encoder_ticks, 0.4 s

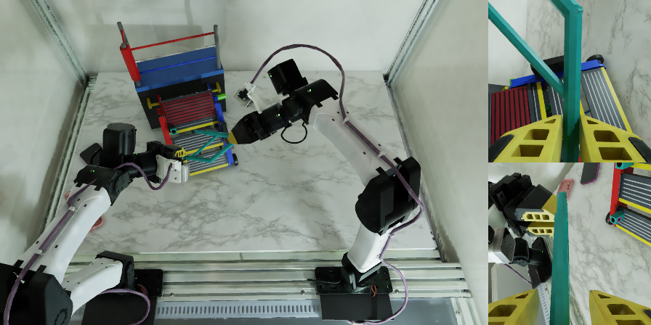R joints 30 101 98 -58 -52 -1, 289 7 273, -12 84 -53, 64 -34 -68, 34. L joints -11 60 44 -24 35 84, 275 145 204, 48 -70 -53, -70 6 -72, 11. Camera -170 -5 946, 50 -1 -87, -1 -100 1
2390,3199,3165,1385,1452,2036,34,1921,2734,2552,1771,2441,3006,11

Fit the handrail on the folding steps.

2410,3204,3163,1437,1468,2066,33,1921,2734,2552,1771,2441,3006,0
